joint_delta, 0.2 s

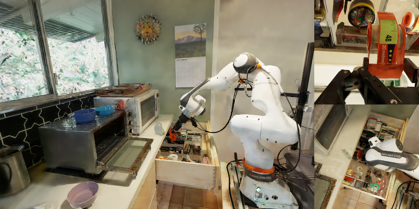R joints 74 -30 -112 -134 30 167 -89, 499 -338 259, 61 14 -78, -21 98 2, 60. Camera 198 756 737, 35 -91 -22, -93 -35 -4

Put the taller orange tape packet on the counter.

R531534438625436367565460
